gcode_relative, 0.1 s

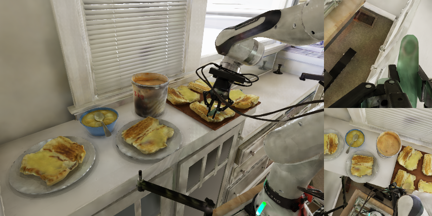R 325 75 86, -23 50 -84, 80 59 14, 21. Camera -224 604 543, 76 -41 -50, -46 -89 2

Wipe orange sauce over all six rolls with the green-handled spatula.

G91 G1 X-1.0 Y10.8 Z0.8 A0.2 B0.1 C-0.1 S0.0
